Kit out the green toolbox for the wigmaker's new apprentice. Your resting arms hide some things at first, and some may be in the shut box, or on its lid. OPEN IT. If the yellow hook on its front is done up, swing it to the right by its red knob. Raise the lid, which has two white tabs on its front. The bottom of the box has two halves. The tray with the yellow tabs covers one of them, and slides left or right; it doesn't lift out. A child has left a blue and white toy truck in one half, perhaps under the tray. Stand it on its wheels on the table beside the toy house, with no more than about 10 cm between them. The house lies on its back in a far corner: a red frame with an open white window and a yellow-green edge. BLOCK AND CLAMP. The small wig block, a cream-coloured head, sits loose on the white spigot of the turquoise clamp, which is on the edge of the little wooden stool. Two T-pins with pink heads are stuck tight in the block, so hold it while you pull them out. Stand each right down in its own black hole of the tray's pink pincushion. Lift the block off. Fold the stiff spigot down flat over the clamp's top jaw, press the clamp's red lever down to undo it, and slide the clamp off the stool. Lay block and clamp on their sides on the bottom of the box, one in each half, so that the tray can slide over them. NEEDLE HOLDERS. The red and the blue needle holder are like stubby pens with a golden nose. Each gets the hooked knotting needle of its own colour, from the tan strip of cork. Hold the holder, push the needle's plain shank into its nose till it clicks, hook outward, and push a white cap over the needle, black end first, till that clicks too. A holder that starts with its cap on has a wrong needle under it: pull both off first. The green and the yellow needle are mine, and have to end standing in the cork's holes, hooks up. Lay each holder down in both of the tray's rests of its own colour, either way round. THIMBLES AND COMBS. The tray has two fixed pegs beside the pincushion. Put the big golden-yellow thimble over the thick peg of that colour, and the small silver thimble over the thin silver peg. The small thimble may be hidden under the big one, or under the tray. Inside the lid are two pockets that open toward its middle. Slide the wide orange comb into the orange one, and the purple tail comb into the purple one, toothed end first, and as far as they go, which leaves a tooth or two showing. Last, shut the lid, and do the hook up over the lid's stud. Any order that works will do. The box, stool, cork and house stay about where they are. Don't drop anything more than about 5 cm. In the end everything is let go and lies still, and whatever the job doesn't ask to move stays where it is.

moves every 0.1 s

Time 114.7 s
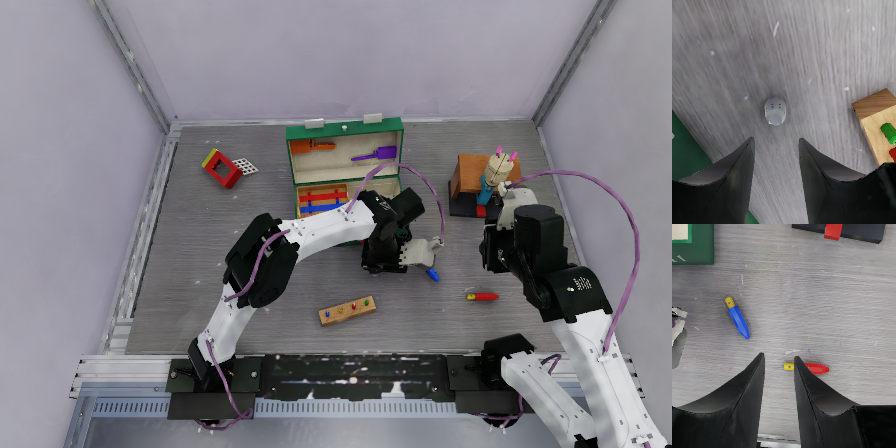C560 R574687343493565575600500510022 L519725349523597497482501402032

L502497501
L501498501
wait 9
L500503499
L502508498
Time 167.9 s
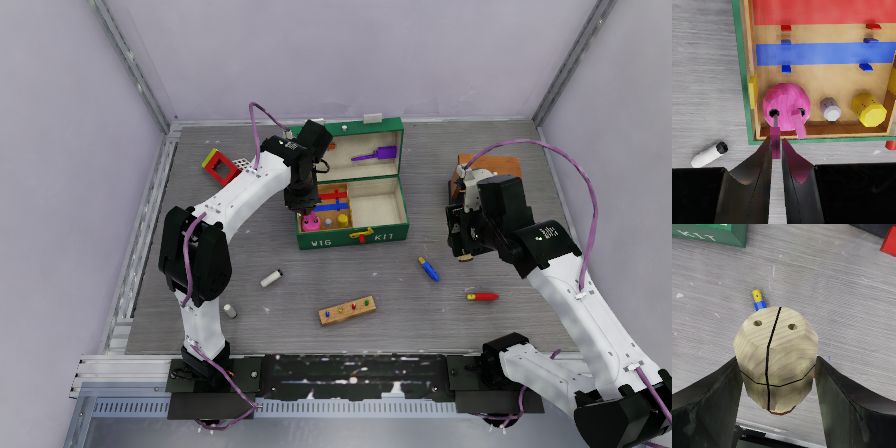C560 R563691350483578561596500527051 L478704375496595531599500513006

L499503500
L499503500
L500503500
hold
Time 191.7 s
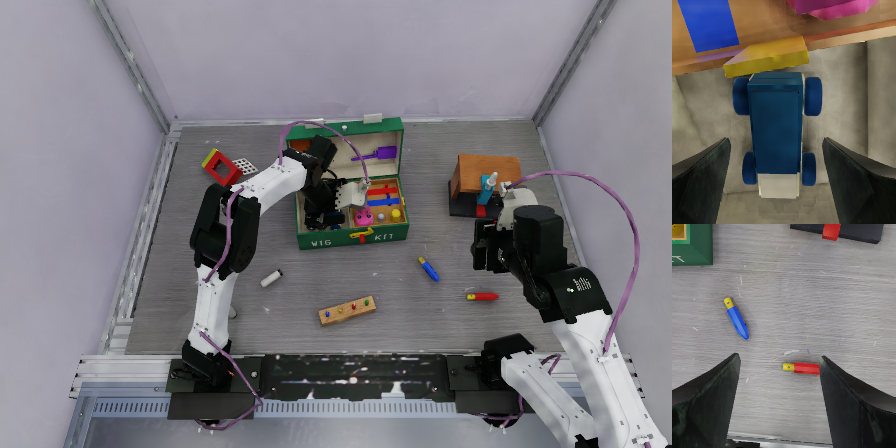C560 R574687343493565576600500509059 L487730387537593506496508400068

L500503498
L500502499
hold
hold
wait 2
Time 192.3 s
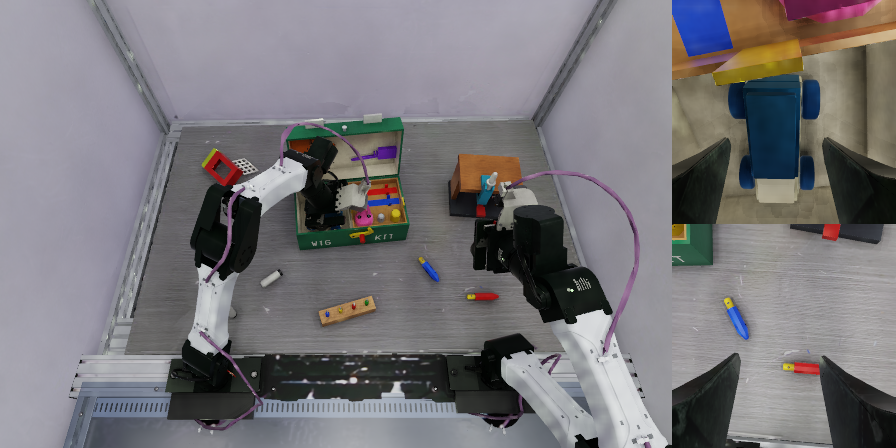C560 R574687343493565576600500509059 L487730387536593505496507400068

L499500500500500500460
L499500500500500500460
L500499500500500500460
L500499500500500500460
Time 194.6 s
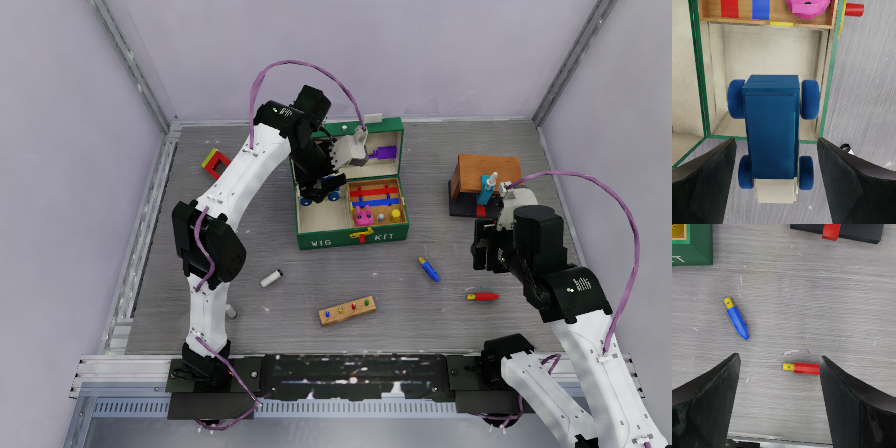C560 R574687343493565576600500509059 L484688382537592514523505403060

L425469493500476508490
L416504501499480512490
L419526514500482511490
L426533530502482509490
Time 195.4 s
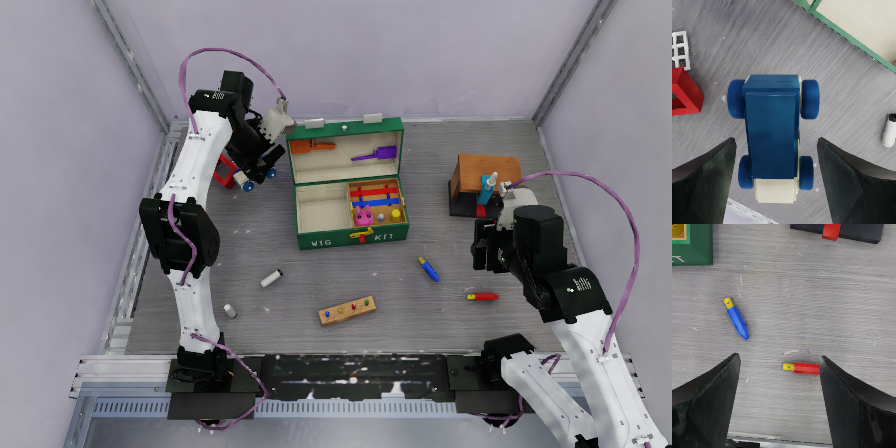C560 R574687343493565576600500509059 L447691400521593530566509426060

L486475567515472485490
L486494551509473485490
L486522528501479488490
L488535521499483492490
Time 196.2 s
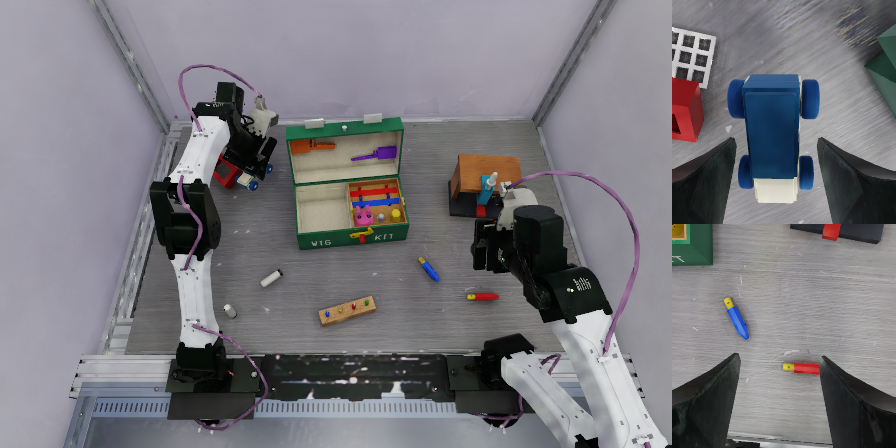C560 R574687343493565576600500509059 L442713410520593530587497451060

L488530507504496502490
L488527507504497503490
L488517509505498503490
L489510510505498503490
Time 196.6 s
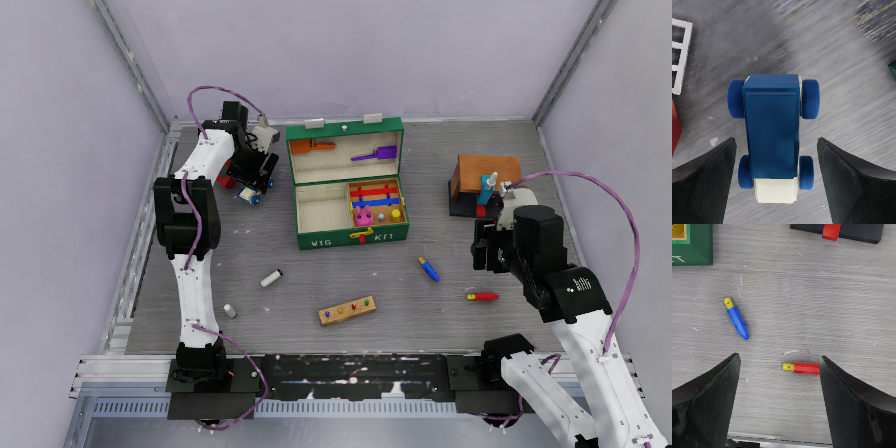C560 R574687343493565576600500509059 L441724408518594527588497452060

L490501512506498502490
L490498511505498502490
L491497509504498502490
L491496508504498502490
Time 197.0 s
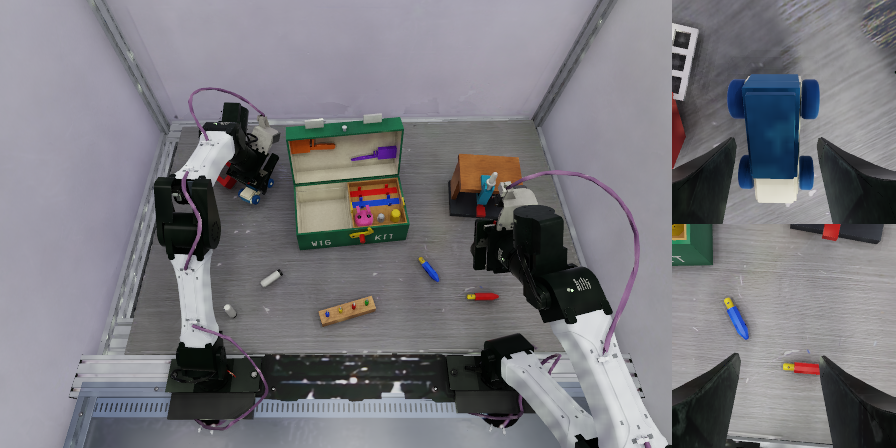C560 R574687343493565576600500509059 L441725409518594529588498452060

L491496507503498502490
L491496507503498501490
L492496506503499501490
L494497505
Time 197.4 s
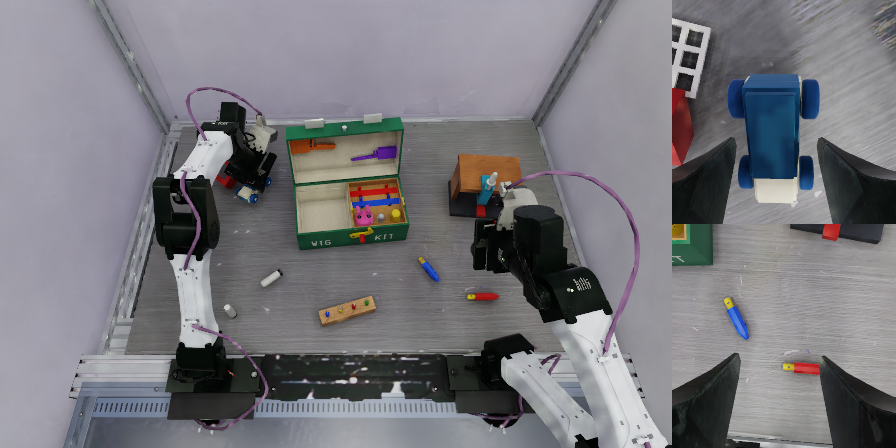C560 R574687343493565576600500509059 L439725410517594531588500453060

L497497503
L501497502
L502498500
L502498499
L502498499
L502498499
L502498499
L501498499
L501498499
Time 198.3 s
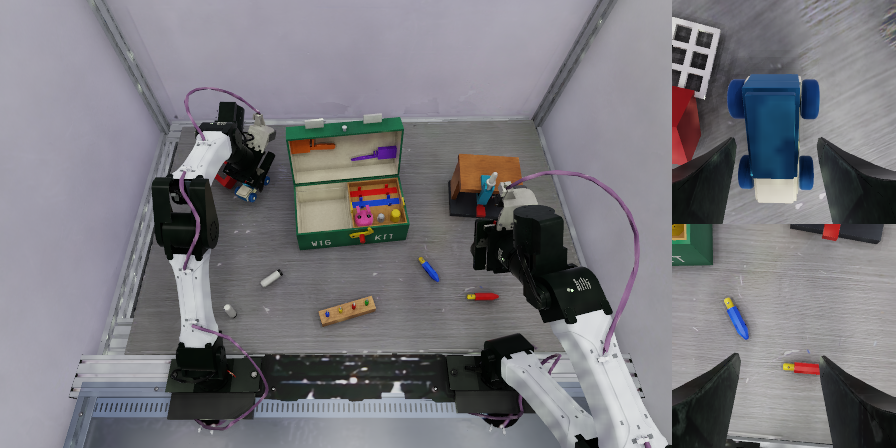C560 R574687343493565576600500509059 L438725411516593532589501454060

L501498500
L502497500
L502496501
L501496501
L501504501502499502490
L502512502504499504490
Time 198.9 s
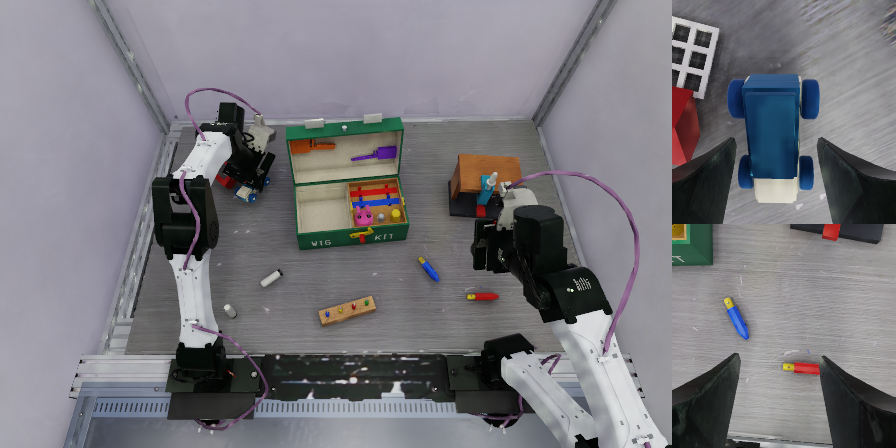C560 R574687343493565576600500509059 L438726410515594532589501454060

L501515502504499504490
L501513504503499503490
L501505508504499502490
L500503509504499501490
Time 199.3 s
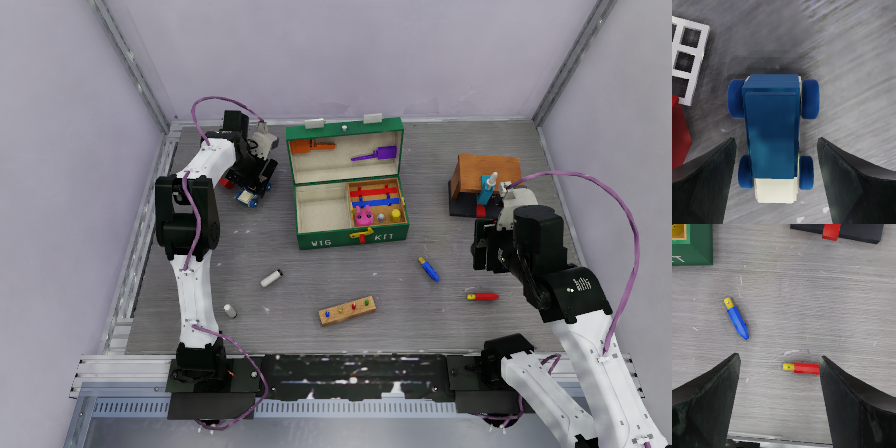C560 R574687343493565576600500509059 L438730410513593533588504453060

L499505505503499501490
L500506502
L500505501
L500501502
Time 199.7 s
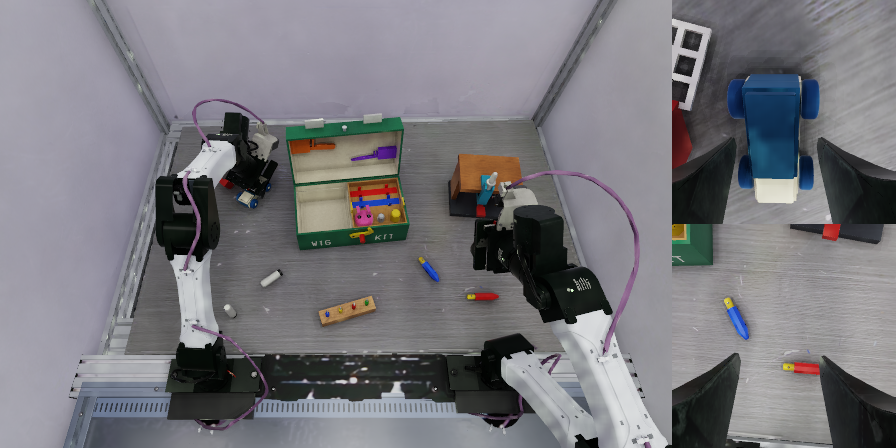C560 R574687343493565576600500509059 L438731410513593534588505453060

L500500503
hold
hold
hold
hold
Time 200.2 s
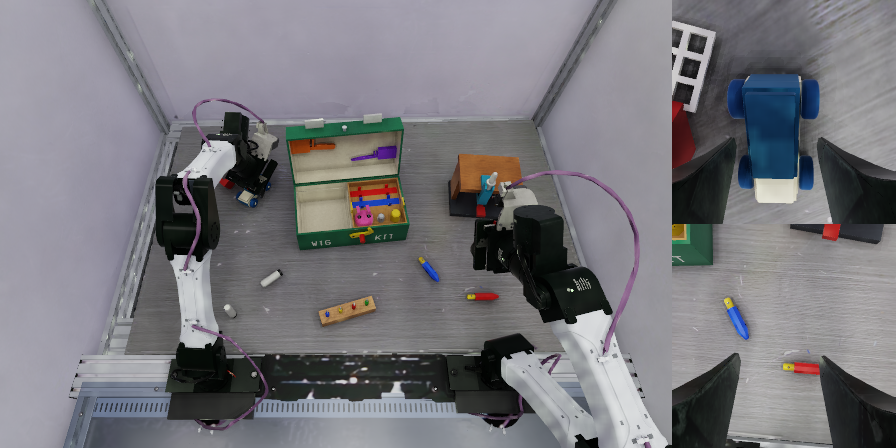C560 R574687343493565576600500509059 L438731411512593535588506454060

hold
hold
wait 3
R504489524507503501500 L500501499499499500514
R507477548515506502500 L500501500499499500512
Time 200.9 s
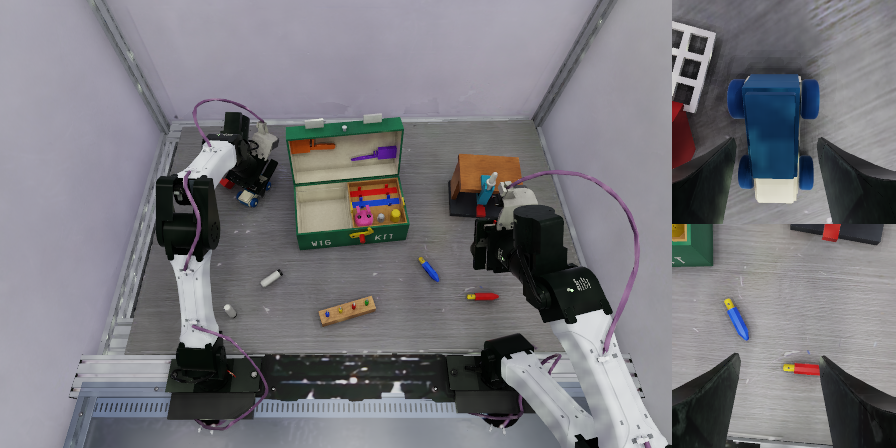C560 R575687344494564577600500508059 L438731411512593535589506454065

R513469569522509502500 L500501500499500500511
R517465580527510501500
R520468579529509500500 L500489500
R523473574530508499500 L500476499
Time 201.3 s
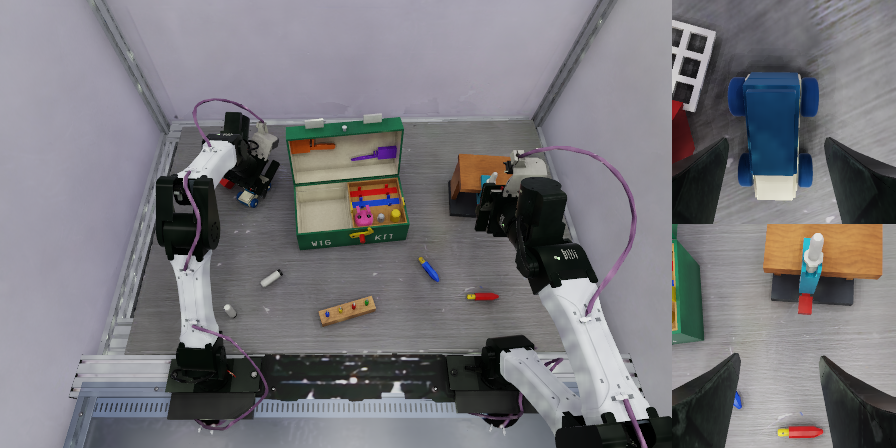C560 R580681365502549587600501497059 L438731411512593535589506454071

R523488561526507498470 L500460484500500500500
R521500551523506497470 L499448469
R514507536518503497479 L499441444503497499500
R510510526515502498500 L499440428505495499500
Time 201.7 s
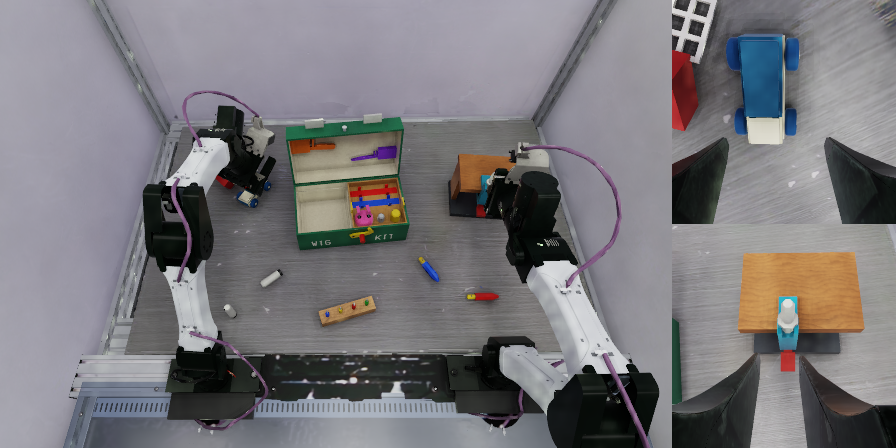C560 R586685378509536593600501491029 L437718401512592537589506456071

R507506516512501498500 L501443421509491498500
R505503511509500498500 L502445426514487497500
R503498508507500498500 L502451430518483495500
R502497506505500499500 L501454433521480493500
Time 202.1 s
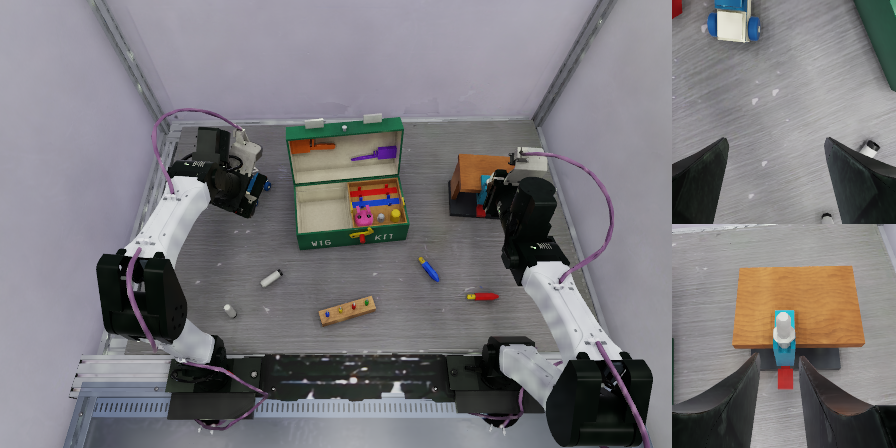C560 R587686381509529595599501490029 L439699375510586550594509466071

R502500503503500499500 L498462431521479491500
R502503502 L495468429520479490500
R502505501 L491478432516481489500
R502506501 L489487436512482489500
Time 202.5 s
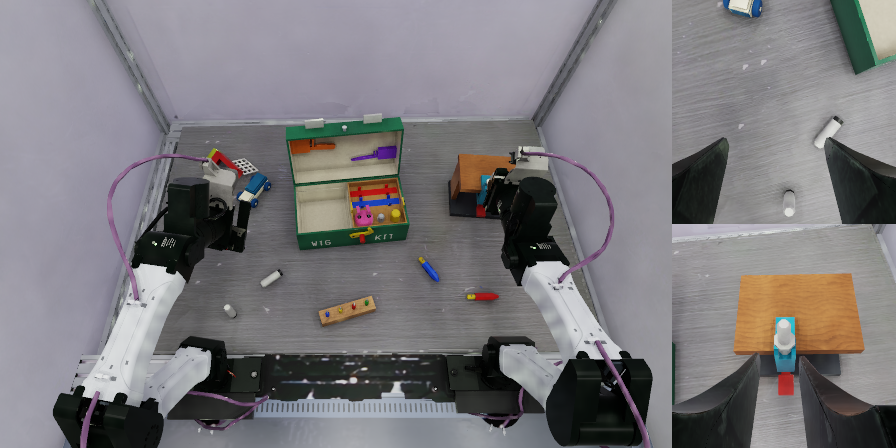C560 R587686381509527596599501490029 L438686351508568573599505484071

R502505500 L490499452505486492500
R502503500 L493508466499490495500
L496514484495494498500
L496516493493496500500
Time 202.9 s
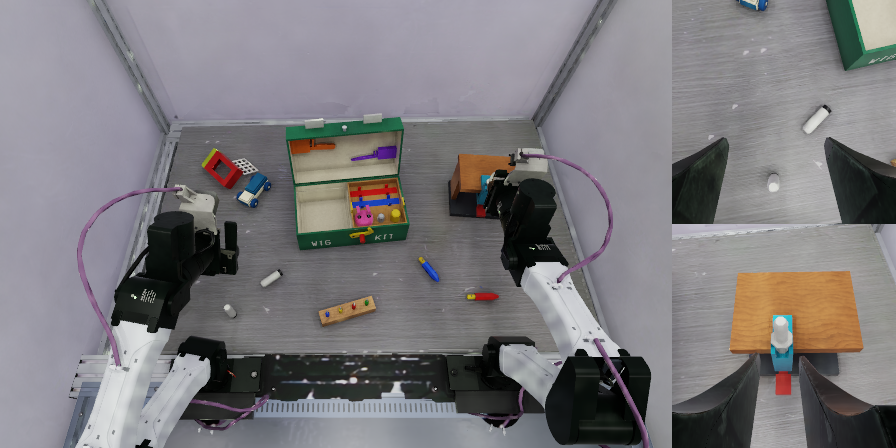C560 R587687381510527596599500490029 L437683340507562578600498493071

L497513498495497501500
L497510500496498501500
L498509501497498501500
L498509501497498501500
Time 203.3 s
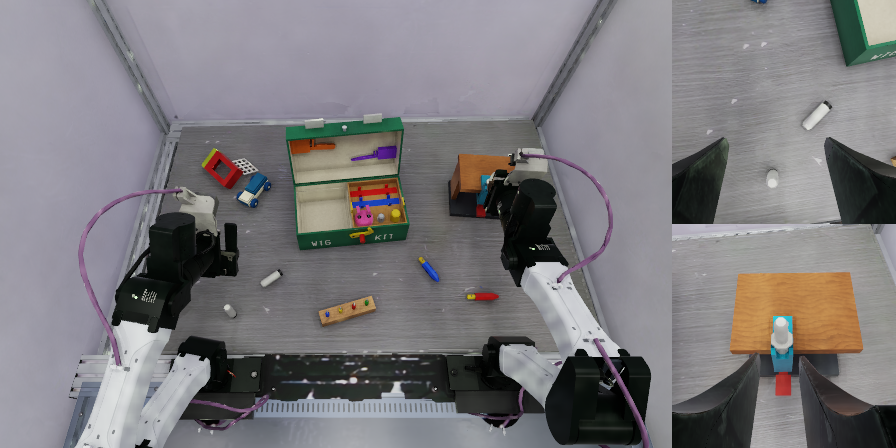C560 R587687382510527596600500490029 L437685340506564577600498494071

L498508501497499501500
L499505501
L499503501
hold
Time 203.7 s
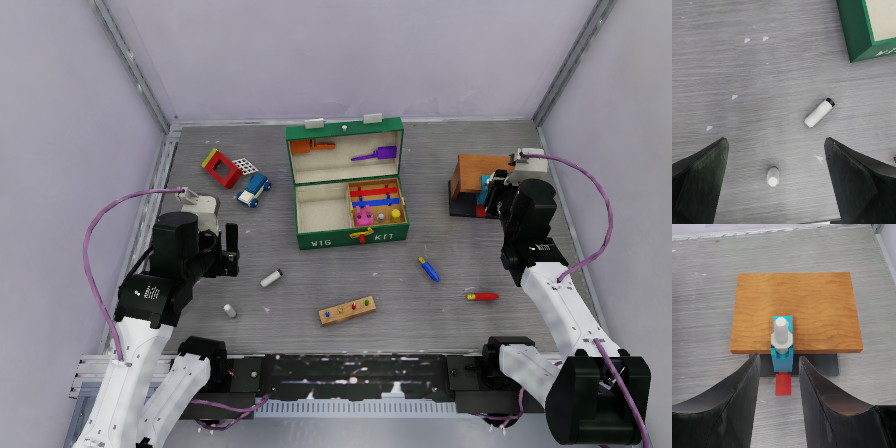C560 R587687381510527596600500490029 L436686340505565575600499495071

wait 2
R501503508
R502506517499500500500
R502506521
R502501521
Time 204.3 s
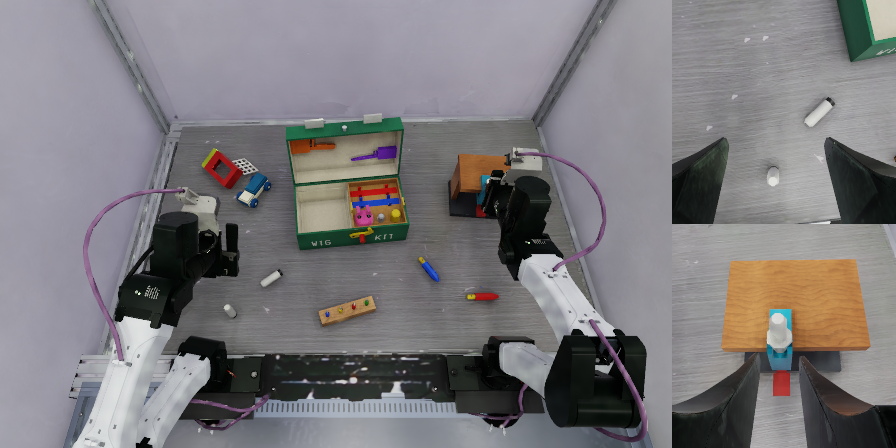C560 R588693384510533594599500490029 L436686340505566575600499495071

R501488519505500499500
R501479518507500499500
R501477516507500499500
R501480514506500500500
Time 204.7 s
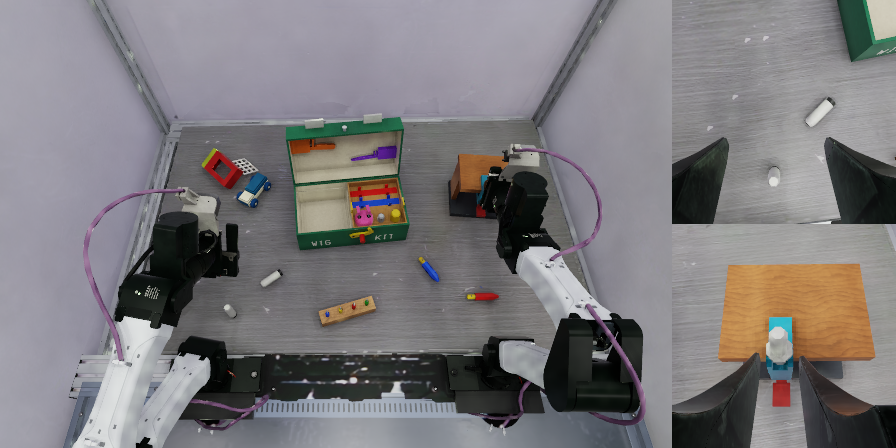C560 R588694387510532594599500490029 L436686340505566575600499495071

R501483511505500500500
R500484509505500500500
R500484508505500500500
R500483507505500500500
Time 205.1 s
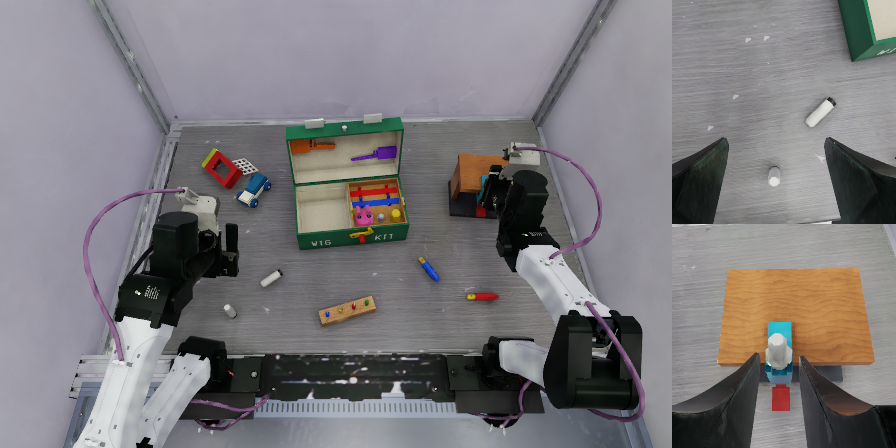C560 R588693388510532594599500490029 L436686340505566575600499495071

R499484507505500500500
R500485507504500500500
R500486506504500500500
R500490504
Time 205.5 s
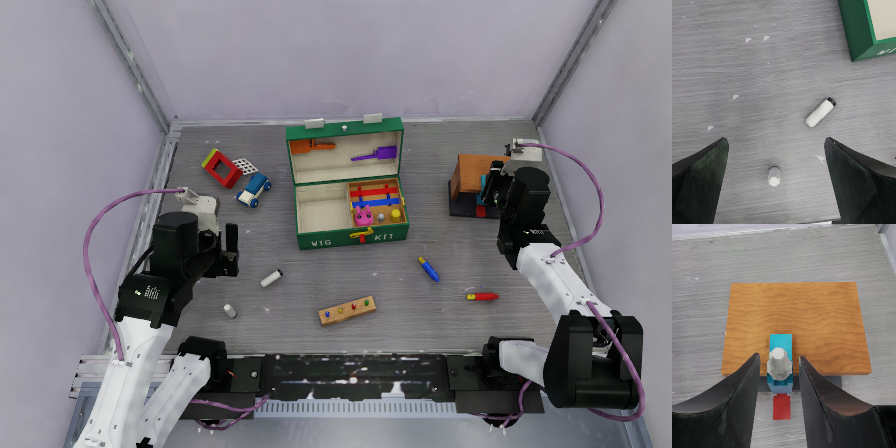C560 R588690390510528595599500490029 L436686340505566575600499495071

R499496502
hold
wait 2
R500501500500500500494
R500501500500500500494
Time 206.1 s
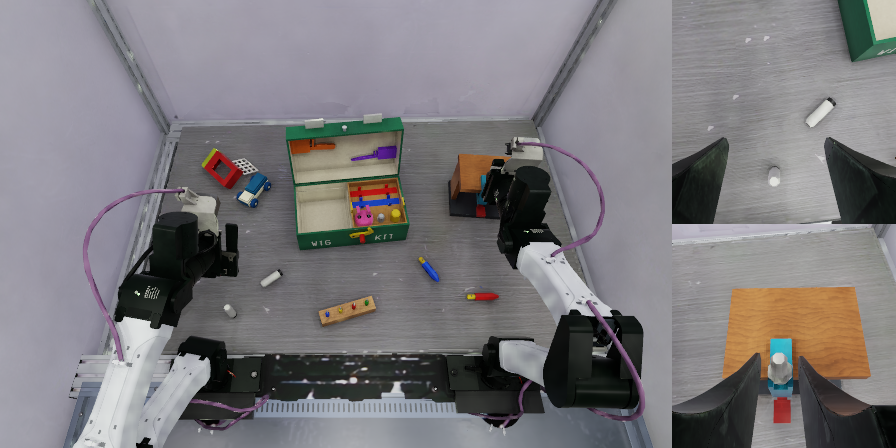C560 R588689390510528596599500490026 L436686340505565575600499495071

R500501500500500500488
R500501500500500500488
R500501500500500500488
R500501499500500500491
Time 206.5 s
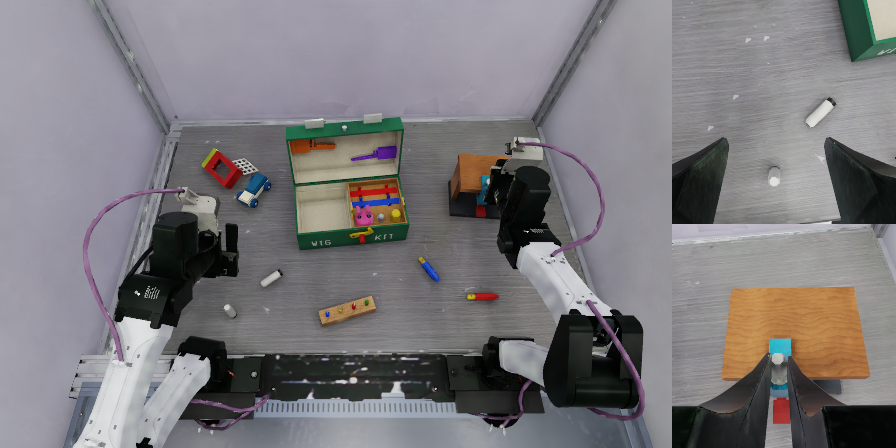C560 R589689390510528596599500489012 L436686340505565575600499495071

R500500499500500500493
R500501499500500500495
R500501499500500500495
R500501499500500500504
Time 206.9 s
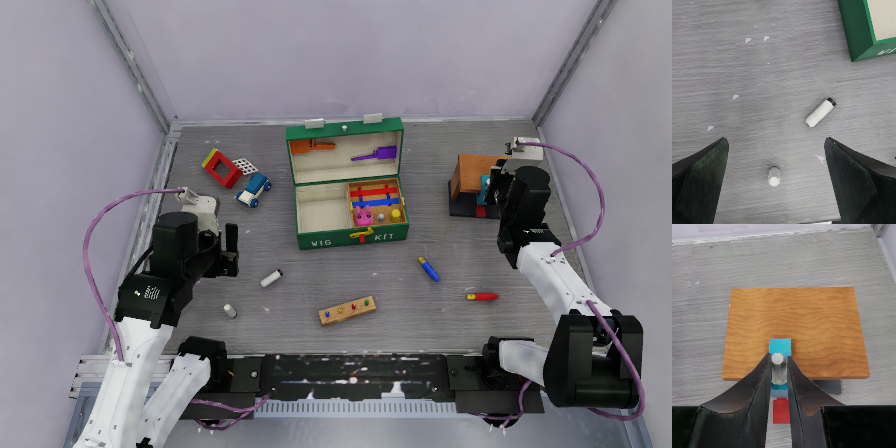C560 R589689390510528596599500489012 L436686340505565575600499495071

hold
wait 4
R500501502496500500500
R500501505493500500500
R501503509488500501500
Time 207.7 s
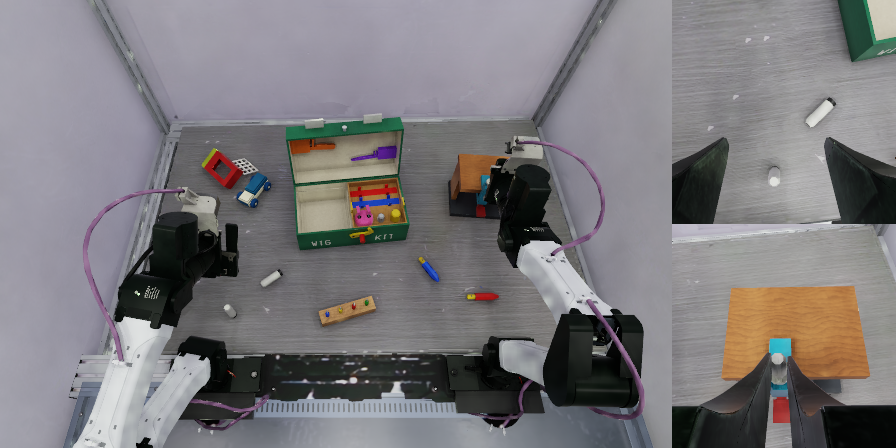C560 R589689390510530595599500489012 L436686340505565575600499495071

R501505512483500501500
R501508515480500502500
R501510516478500503500
R501513516476500503500
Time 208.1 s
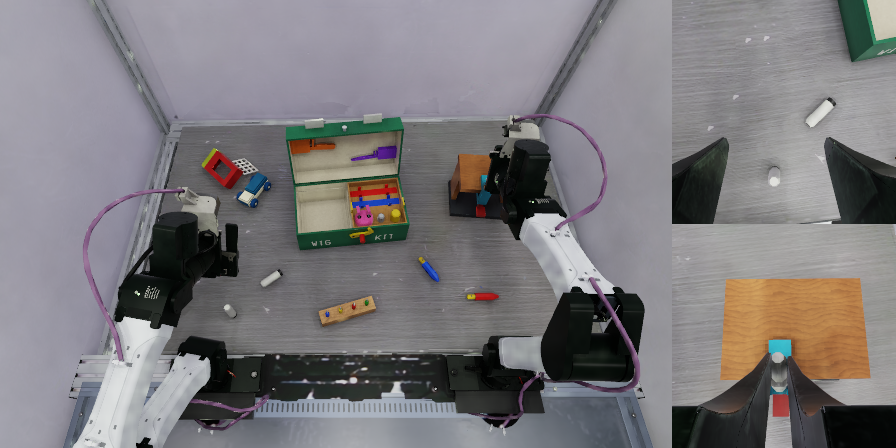C560 R589690394510548587599499490012 L436686340505565575600499495071

R501515515474500503500
R500518513473500503500
R500520512473500504500
R500522510473500504500
